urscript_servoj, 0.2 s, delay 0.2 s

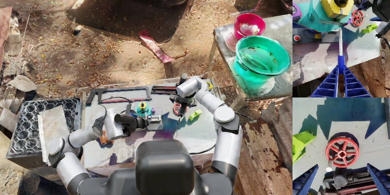R joints -86 -45 86 -56 -95 67 142, 504 -226 73, 0 0 -100, 35 94 0, 103. L joints -54 48 -31 -130 70 87 9, 329 15 231, 25 -48 -84, -1 -87 50, 13. Camera 18 17 1204, 44 -1 -90, -6 -100 -2
servoj([-1.4970, -0.7807, 1.5085, -0.9725, -1.6535, 1.1763, 2.4714]) # right
rq_move(1) # right
servoj([-0.9396, 0.8390, -0.5484, -2.2698, 1.2267, 1.5106, 0.1565]) # left
rq_move(223) # left

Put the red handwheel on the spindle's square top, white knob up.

servoj([-1.4900, -0.7686, 1.5085, -0.9501, -1.6534, 1.1705, 2.4683]) # right
rq_move(0) # right
rq_move(255) # left
